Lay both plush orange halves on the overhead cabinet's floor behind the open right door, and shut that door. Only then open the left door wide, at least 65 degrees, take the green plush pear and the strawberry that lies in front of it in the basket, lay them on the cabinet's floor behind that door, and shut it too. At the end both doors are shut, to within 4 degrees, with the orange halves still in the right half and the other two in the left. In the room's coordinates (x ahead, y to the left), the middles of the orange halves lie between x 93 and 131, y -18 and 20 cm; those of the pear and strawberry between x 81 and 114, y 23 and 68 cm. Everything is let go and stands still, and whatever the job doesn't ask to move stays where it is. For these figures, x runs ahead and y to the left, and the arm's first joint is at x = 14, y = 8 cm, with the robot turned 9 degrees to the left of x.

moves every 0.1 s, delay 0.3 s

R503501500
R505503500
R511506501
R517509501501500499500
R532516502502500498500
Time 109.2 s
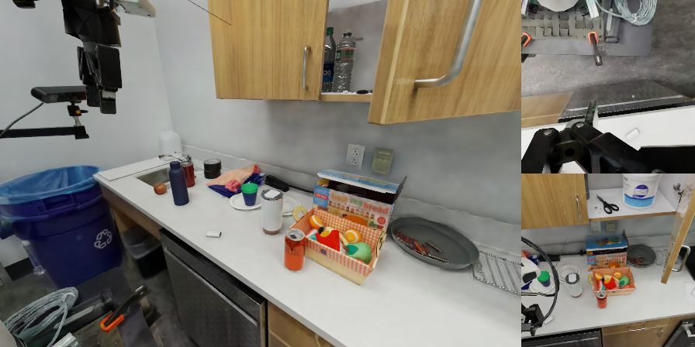C522 R426510351482598493426491567088e385456250

R545522502503500497500
R562532502503499496500
R574538503504499496500
R583544503504499496500
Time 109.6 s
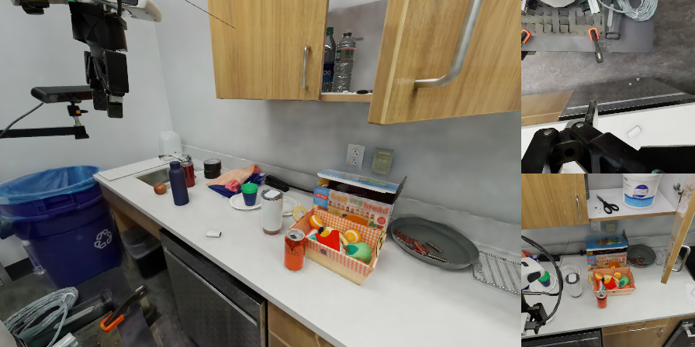C522 R430513351483598494426491567088e385456251

R587546504504499496500
R588547504503499495500
R588547504503499495500
R588547505503498495500
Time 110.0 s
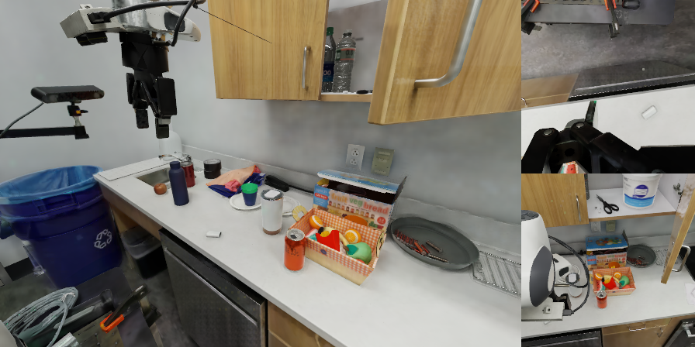C522 R450523353487599500426490567088e389453256

R588546504503498495500
R589546505503498495500
R590544507503499494500
R592542511503499494500
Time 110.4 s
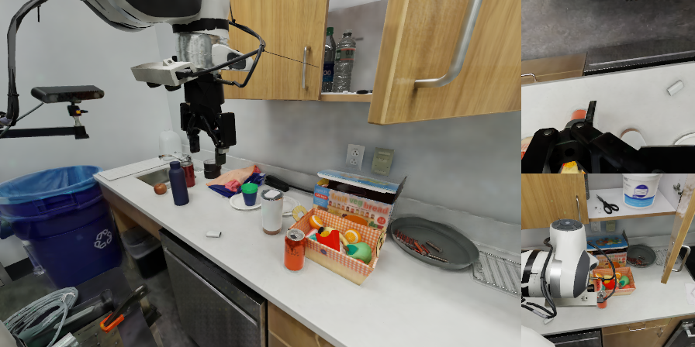C522 R475538355492600505426490567088e399448267

R592542515503498494500
R592542520503498495474
R592542526504499495474
R591542533505499496475
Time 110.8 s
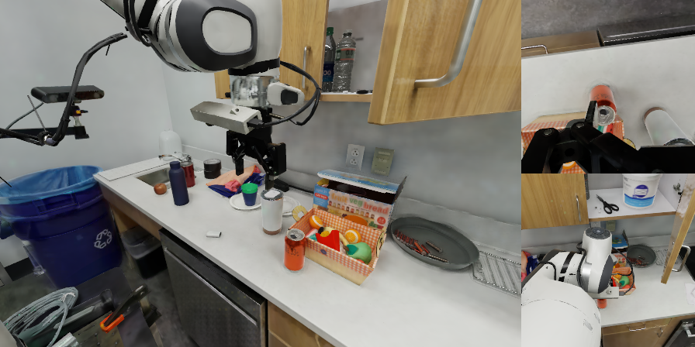C522 R500552357497599510426491566088e413446279

R590542537506499496490
R589541542506499496500
R589540545506499496500
R588539550506499496500
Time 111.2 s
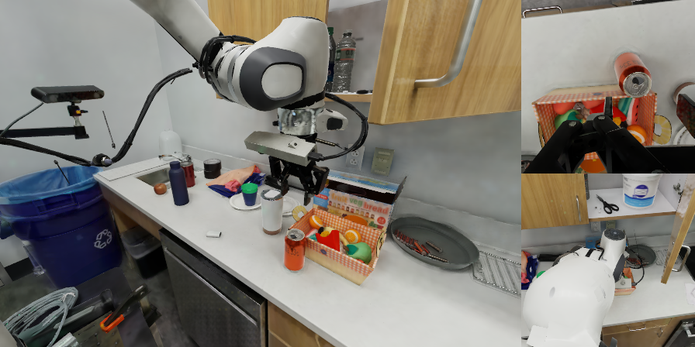C522 R525564363503599513425494566061e432450295

R587538553506499495500
R584536555507499495500
R581535554507499496500
R571532548507499496500
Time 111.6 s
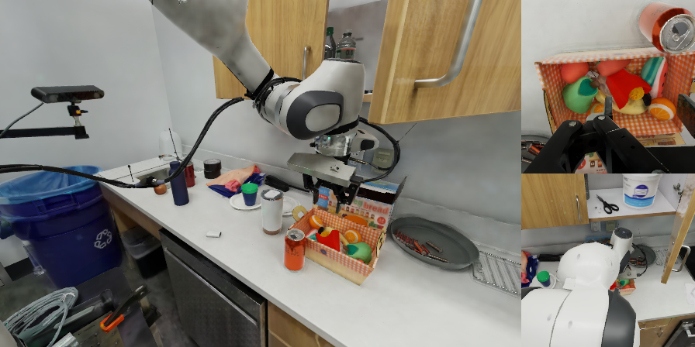C522 R548577374508598517425494565061e450461309

R563530542507499497500
R547530532504499499500
R534529524502499502500
R522529517500499504500
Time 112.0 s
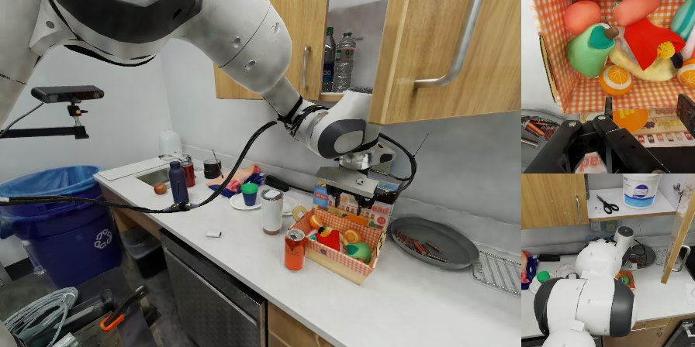C522 R568588387512597521424496565061e464478319

R514528512499500505500
R510522508499500504500
R508517505499501503500
R507508504
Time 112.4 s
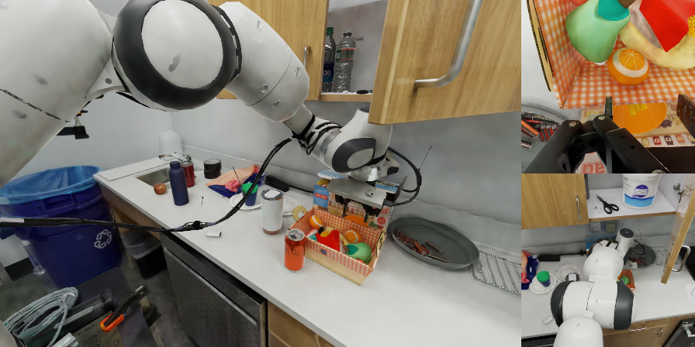C522 R576598393511597521424495564061e472493323

R506501503
R506496502
R505495501
R504495500
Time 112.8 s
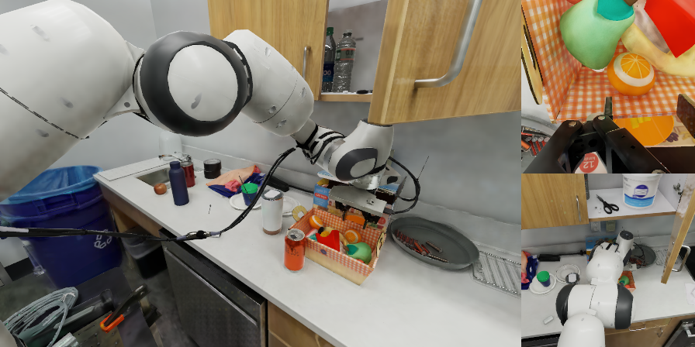C522 R577605394508598520423494564061e475500325

R504497500
R503499500
R502501500
R501502500
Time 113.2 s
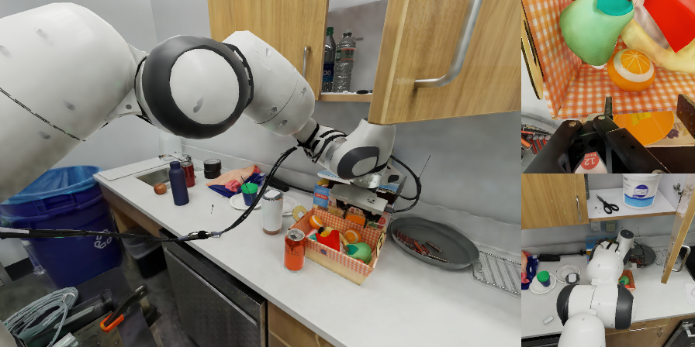C522 R578604394508598520424493564061e475500325

hold
hold
hold
hold
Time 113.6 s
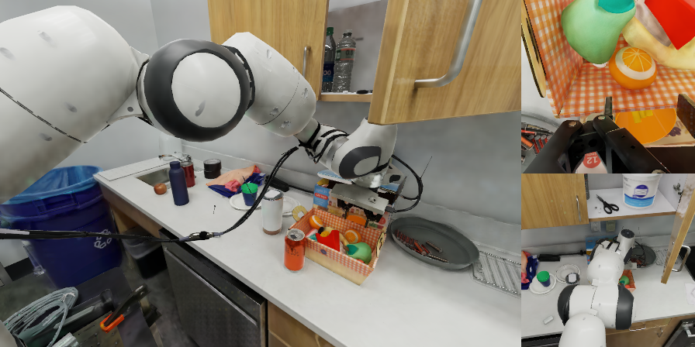C522 R579604394508598520424493565061e475501325

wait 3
R499505499499498500500
R499512498499497500500
R498518498500496500500
R499522499500495500500
R500523500501495500500
R502522501501496499500
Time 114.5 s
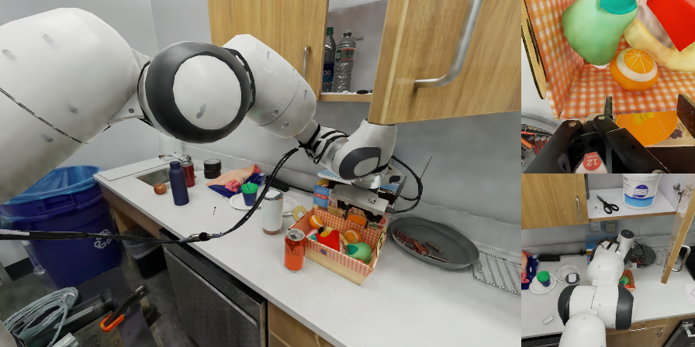C522 R579605394508598519424493565061e475502325

R503520502502496498500
R504519503502496498500
R503517504502496498500
R503516504502497499500
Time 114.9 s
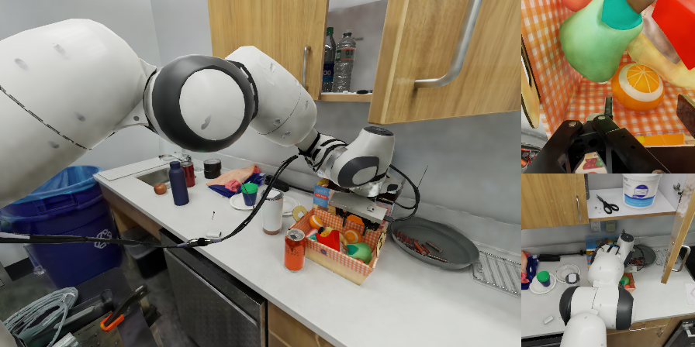C522 R577611393506598518423493564061e476505325

R504513504502497499500
R504511504502497498500
R504507504502497498500
R503504504502497498500
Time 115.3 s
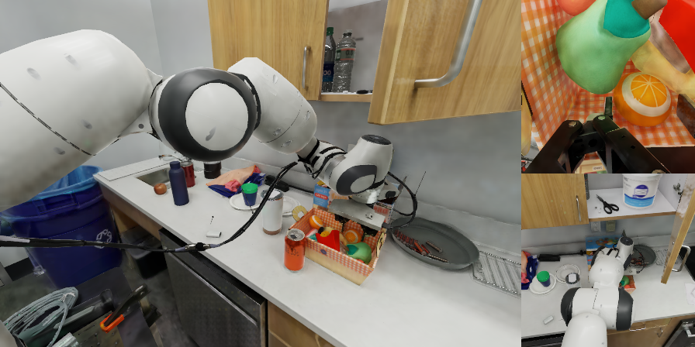C522 R577616393506598518423493564061e477508326

R503502503502497499500
R502501503502497499500
R502502503502497499500
R502502503502497499500
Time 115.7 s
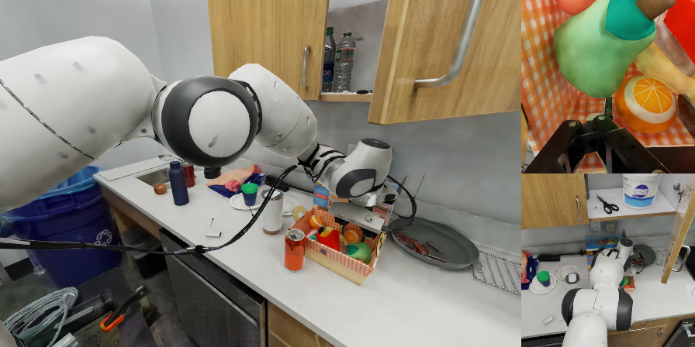C522 R578618393507598518423494564061e477509326

R502502503502497499500
R502502502
hold
hold
hold
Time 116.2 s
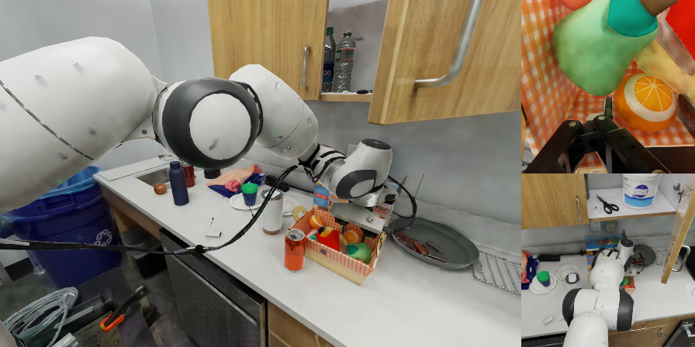C522 R578618393507598519422493562061e478510325

hold
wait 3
R499500500500501500460
R499500500500501500460
R499500500500501500460
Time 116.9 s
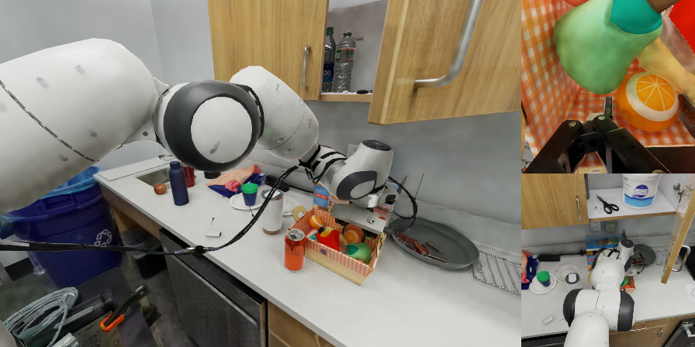C522 R578619394507598520421493561061e478510325

R499500500500500500460
R499500500500500500460
R499500500500500500460
R499500500500500500460
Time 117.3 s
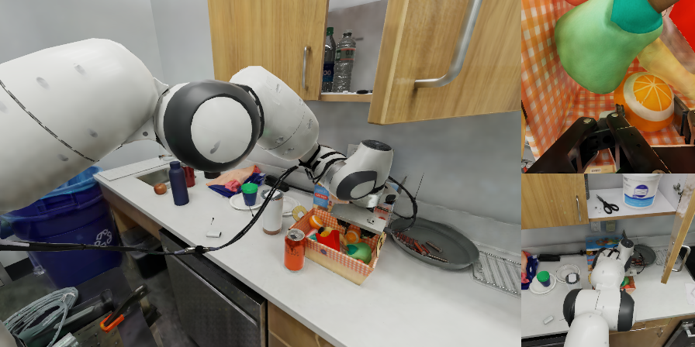C522 R579619394507598520421493561043e478510325

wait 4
R499493500
R499486500501500499490
R499476500
R498467499502500499490
R497458499503500498490
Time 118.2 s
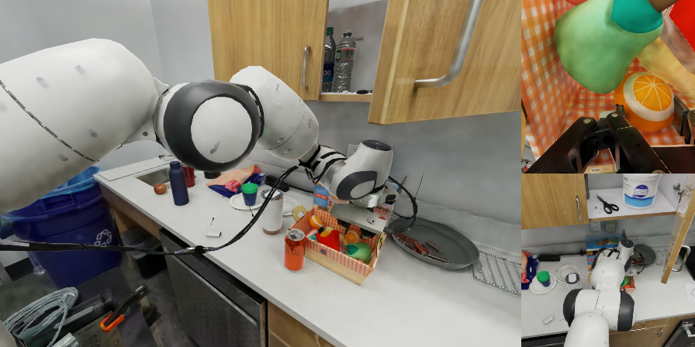C522 R579618394507598520421493561043e478510325

R496452498504500498490
R493443497506500496490
R490437495507500495490
R486431493509500495490
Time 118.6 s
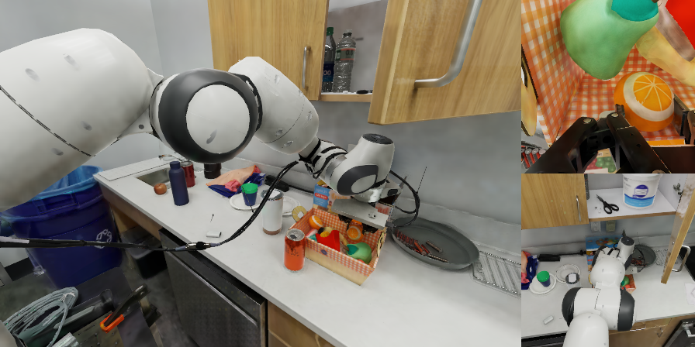C522 R580613394510597521421494561043e477506324

R482427490510499495490
R473423484510502493490
R466421477510505492490
R454418469510508490490
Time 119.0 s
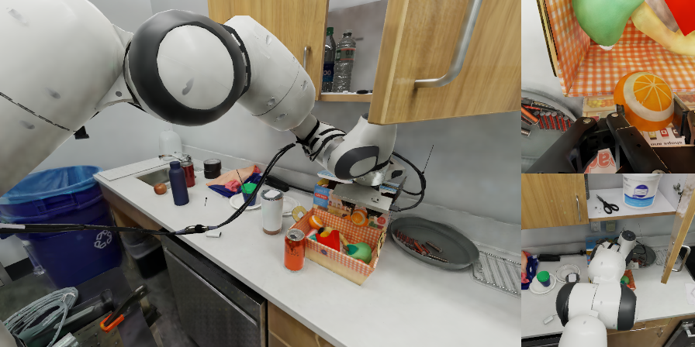C522 R581597394517595527421496562043e473493322

R445416464510509489490
R441414460510510489490
R439413458510510489490
R444410461510511488490
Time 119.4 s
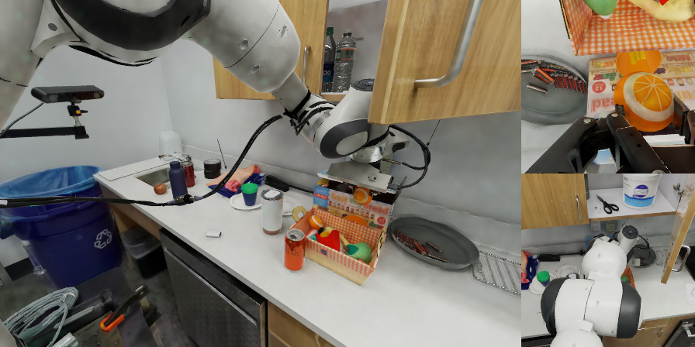C522 R578574391529588536425498566043e463475315

R450408465510512487490
R460406473511508489490
R469406478511503490490
R483405484511499490490
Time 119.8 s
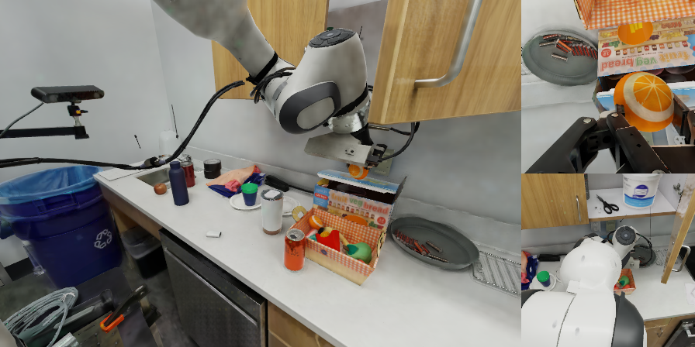C522 R567547382546579541432501574043e445457303

R495403488511497490490
R503407494510495490490
R508410501510494490490
R517422512510494491490
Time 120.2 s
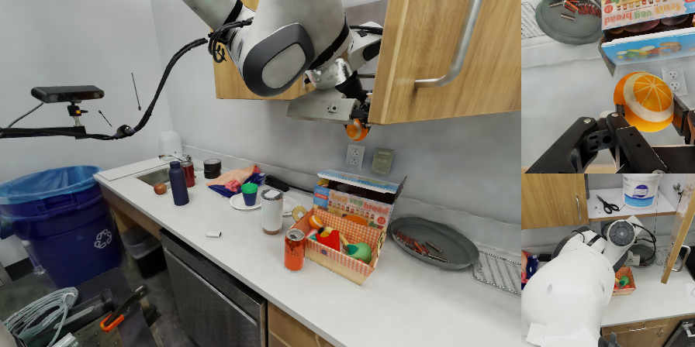C522 R561519377557567548436501577043e429448293

R524433521509493491490
R534453533508492493490
R544468542507491493490
R553486549507491494490
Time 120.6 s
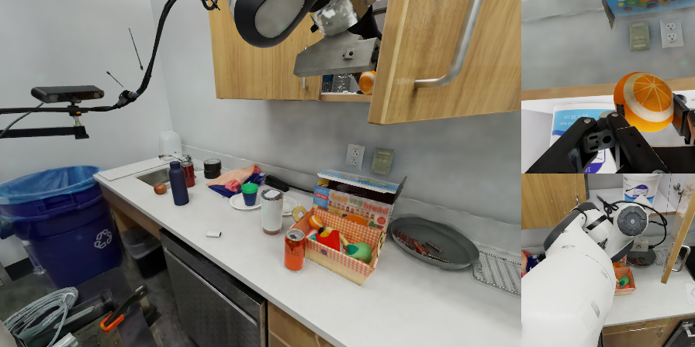C522 R564494376562555556433501574043e424447289

R560497554506492494490
R559502553505493495490
R556501551505493495490
R545500542505494495490
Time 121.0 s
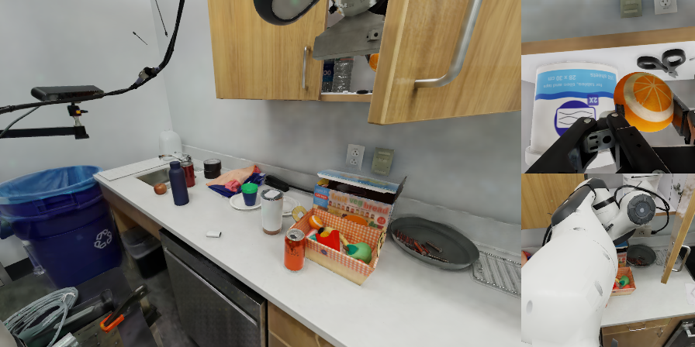C522 R572484385561546564428500569043e431449294

R536499533505495496490
R525500523504496497490
R517501516504497498490
R511502512503497498490
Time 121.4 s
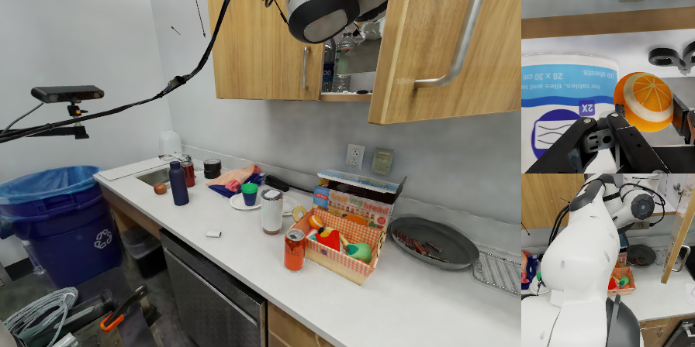C522 R585489397560542568425501566043e445456304

R508503509503497499490
R506500507502498499490
R505500506
R505500505
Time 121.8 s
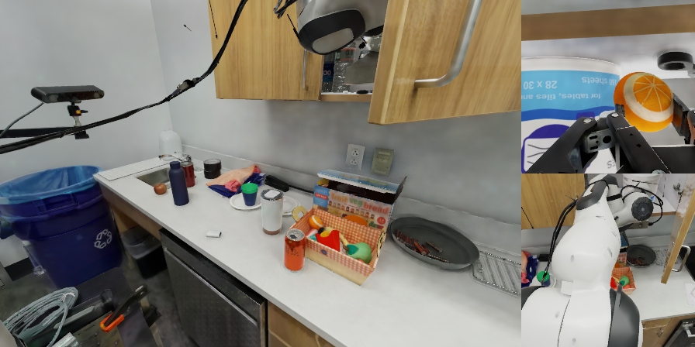C522 R590491401559540570424501565043e450460308

R505500505
R505500505
R505500505
R504500503
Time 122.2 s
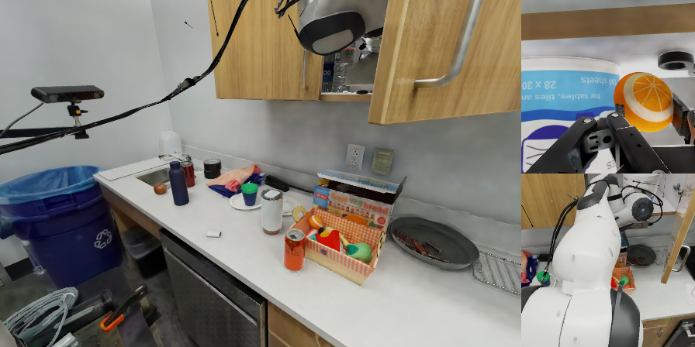C522 R590491401559539570423500564043e450460308

R502500502
hold
hold
hold
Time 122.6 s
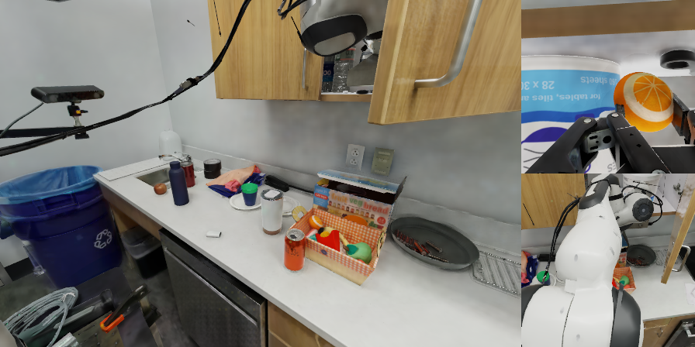C522 R591491403559538571423500564043e451461308

hold
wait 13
R498500499500500500521
R498500499500500500521
R498500499500500500521
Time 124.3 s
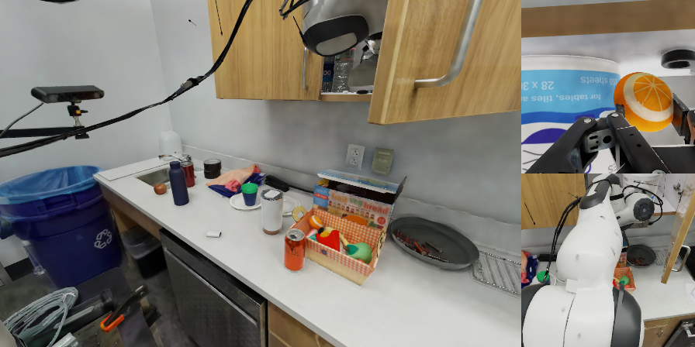C522 R591492403559538572423500563043e452462308

R499499499500500500515
R499497499
R499496499
R499496499
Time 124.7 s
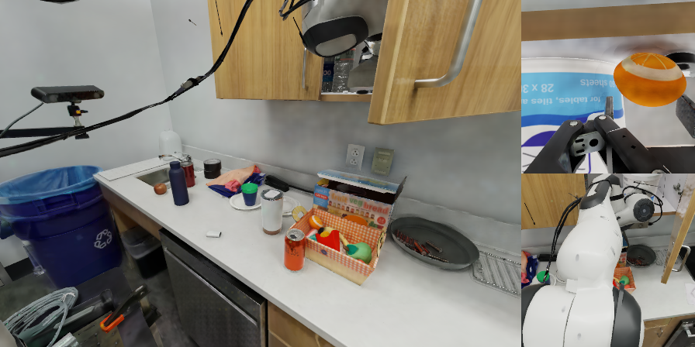C522 R591492403558539571423500563062e452462308

R499497499
hold
hold
hold
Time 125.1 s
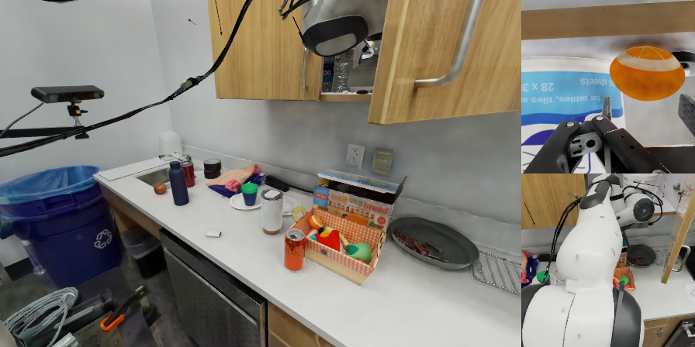C522 R591492403558538572423500563064e452462308

hold
R496497495
R492493491
R483486480
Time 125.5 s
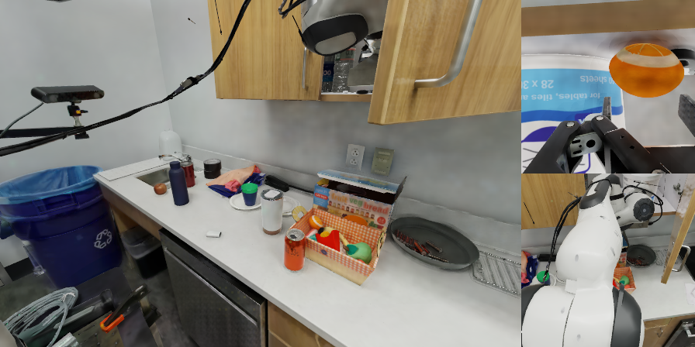C522 R591491403558538572423500563064e451461308

R475481470
R467487464498502502500
R460497462496504504500
R450517463493508508500
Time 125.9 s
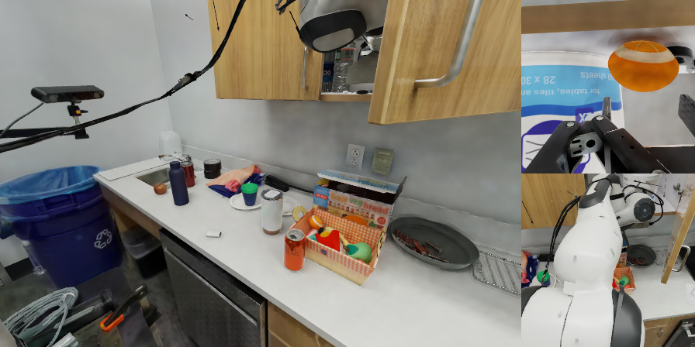C522 R589489400559538572423500563064e449459306

R445535463490512510500
R442553471487510512500
R441564480486506513500
R448574492485498513500
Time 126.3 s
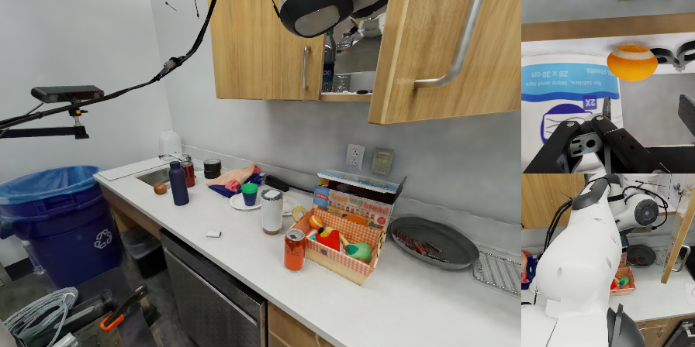C522 R579488390560542568425500566064e439453299

R457580501484492512500
R464583510484487512500
R469585517484485512500
R476586521483483511500
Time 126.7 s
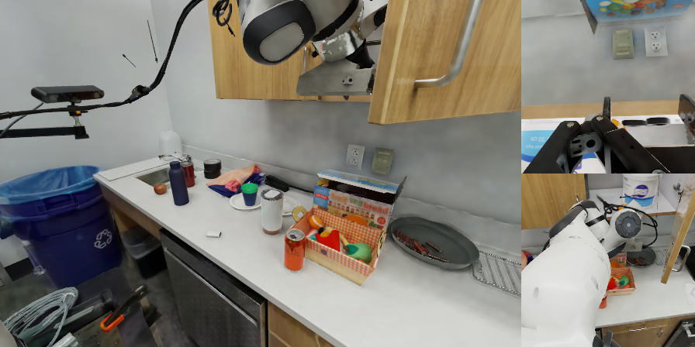C522 R562508386555559559427501568064e430449294

R482589525482482510500
R492589527483480506493
R500587528484478503493
R511583531486473497493
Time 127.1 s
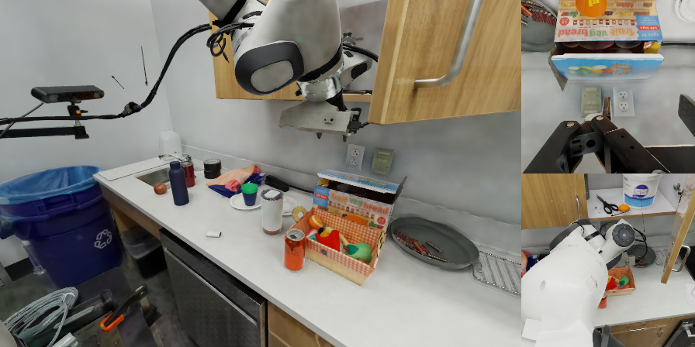C522 R548534388536574556416499555064e432450296

R519581532487469493500
R526579532489467491500
R531579531490467491500
R532572528491470492500
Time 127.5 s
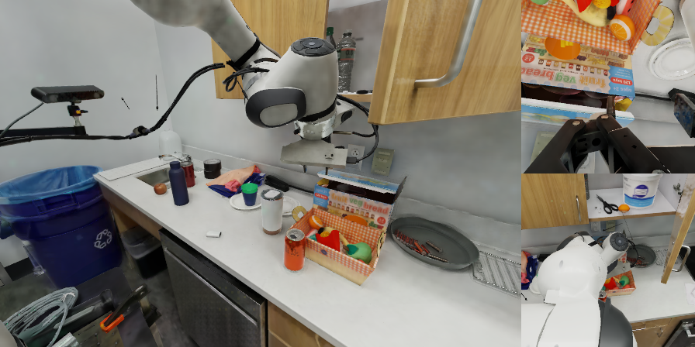C522 R541560394520584551406503533057e441455304

R531566526492473493500
R528555523495482495500
R524547521497489496500
R521541518498494497500
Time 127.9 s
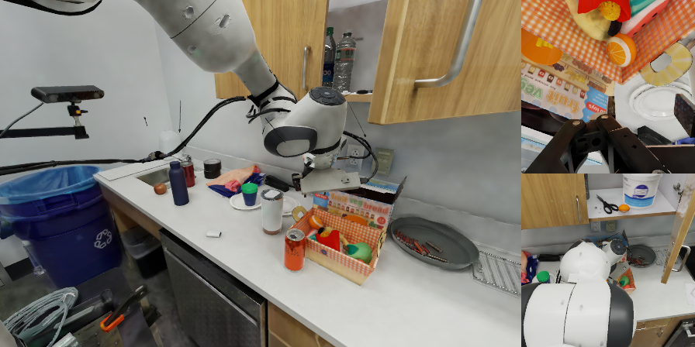C522 R544582400511587547401512500057e454466313

R519539516499497497500
R519532513499499497500
R518527511
R518518508
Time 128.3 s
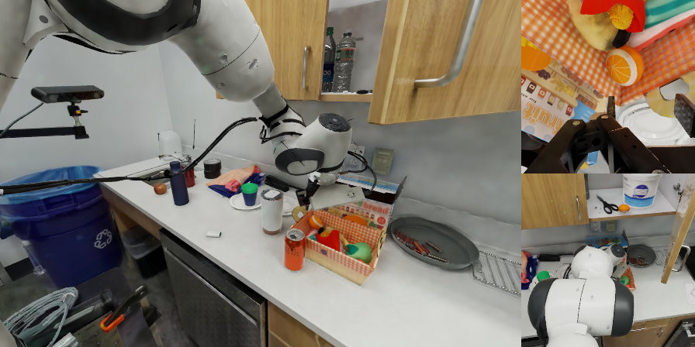C522 R546595404507589546402514487057e462475318

R517511507
R516507506
R515506505
R514507505
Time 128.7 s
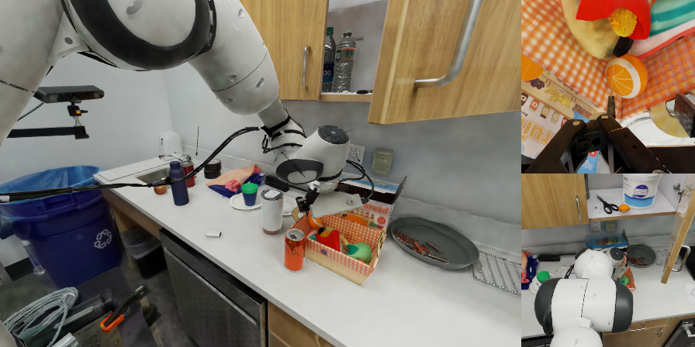C522 R547601406507589546402514487057e465479320

R514507504
R512507504
R509507503
R505505503
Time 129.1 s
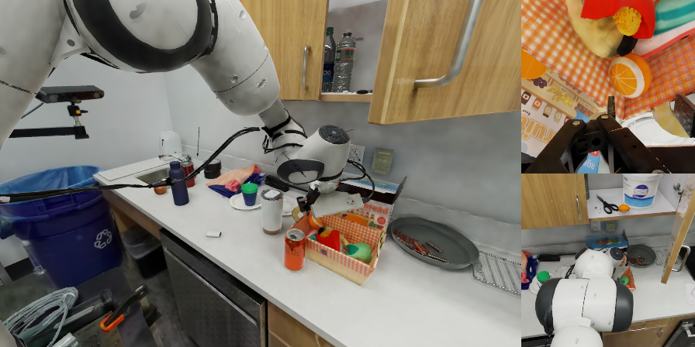C522 R548601407507589546402515486057e465480320

R502502502
R500498501
R498497500
R498497499
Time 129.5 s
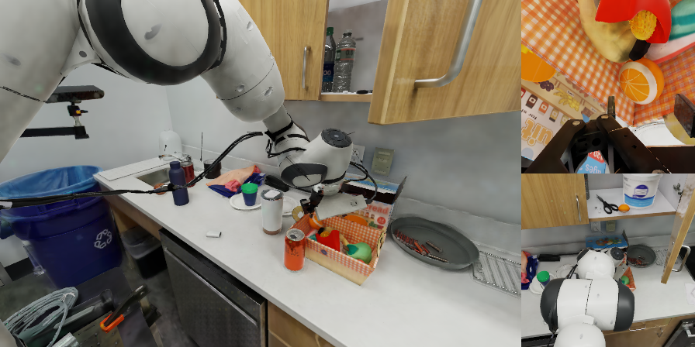C522 R551604407509589546403517485057e467483321

R497498499
R497498498
R497498498
R497498498
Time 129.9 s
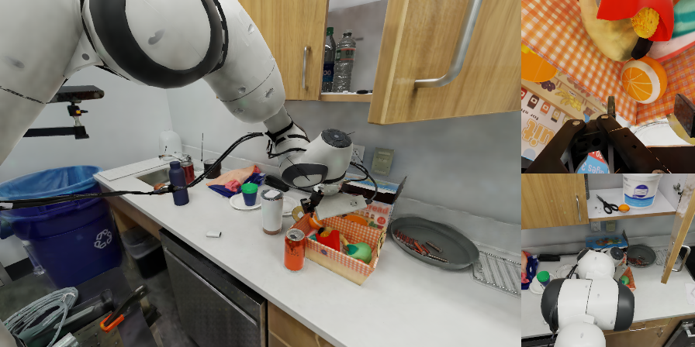C522 R551604408509589546402517487057e467483321

R497498498
R497498498
R497498498
R497498498
R497498498
R497499498
R498500498
R498500499
hold
